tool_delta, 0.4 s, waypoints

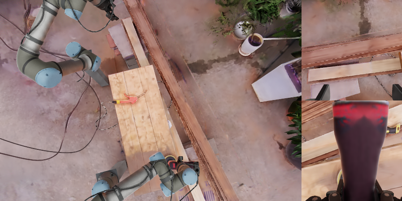R 191 1270 -228, -1 100 0, 1 0 -100, 42. L -220 1036 739, 45 88 12, 25 0 -97, 87. Camera 2148, 0 99 17, 100 0 0

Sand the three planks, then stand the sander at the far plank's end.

R521592503499499500460
